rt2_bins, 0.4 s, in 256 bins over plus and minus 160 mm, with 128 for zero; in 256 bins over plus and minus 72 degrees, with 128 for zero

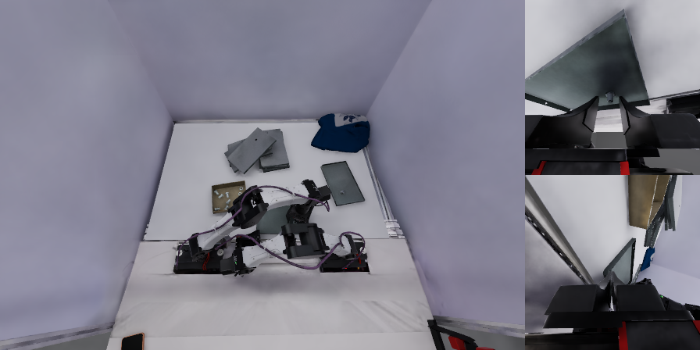R 84 64 22, 83 2 -56, 55 -10 83, 0. L 126 -109 22, -4 6 -100, -48 -88 -4, 43. Camera -167 40 969, 50 -1 -87, -1 -100 0

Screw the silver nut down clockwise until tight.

0 128 128 128 128 128 128 255 127 128 128 128 128 128 130
